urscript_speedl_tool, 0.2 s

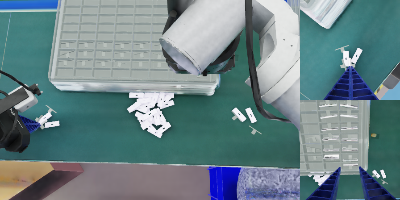R 55 613 223, 1 98 21, 100 0 -4, 43. L -330 695 123, 29 93 22, 60 0 -80, 3. Camera 715, -8 97 25, 100 8 0

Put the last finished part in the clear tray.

speedl(in_tool([0.001, 0.001, -0.008, 0.00, 0.00, 0.00]), a=5) # right
rq_move(150) # right
speedl(in_tool([0.007, 0.001, -0.020, 0.00, 0.00, 0.00]), a=5) # left
rq_move(255) # left
